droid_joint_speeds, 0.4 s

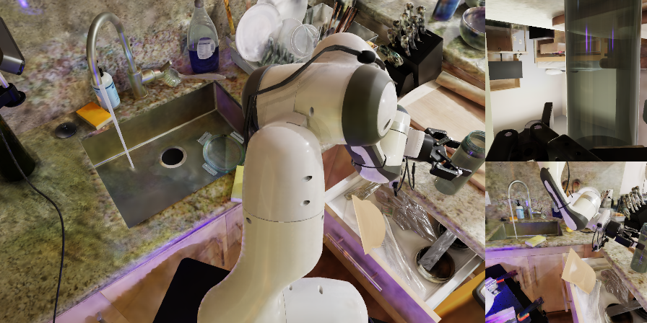R joints 21 33 -39 -119 -92 130 147, 569 -361 290, 16 -96 -21, 99 17 -1, 88. Camera -158 12 1023, 58 19 -79, 31 -95 0

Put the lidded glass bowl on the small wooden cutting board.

[0.22, -0.38, -0.01, -0.19, 0.08, -0.24, -0.21, 0.00]
